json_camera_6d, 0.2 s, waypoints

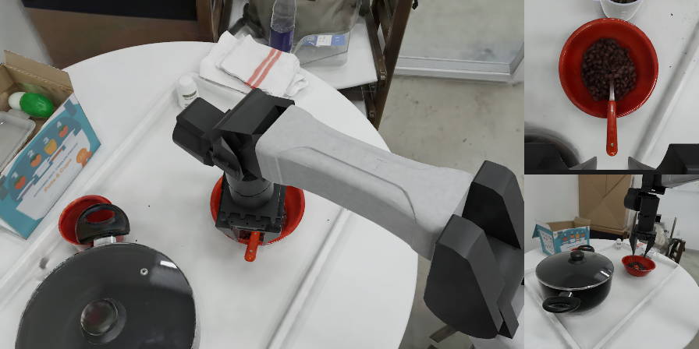R -17 93 690, 3 37 93, 99 11 -8, 38. Camera 776, 0 -53 -85
{"arm": {"position": [-0.017, 0.093, 0.690], "rotation": [0.131, -0.921, 0.366, 0.991, 0.111, -0.077], "gripper": 0.038}}

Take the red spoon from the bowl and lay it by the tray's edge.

{"arm": {"position": [-0.021, 0.096, 0.702], "rotation": [0.128, -0.926, 0.355, 0.992, 0.114, -0.058], "gripper": 0.037}}
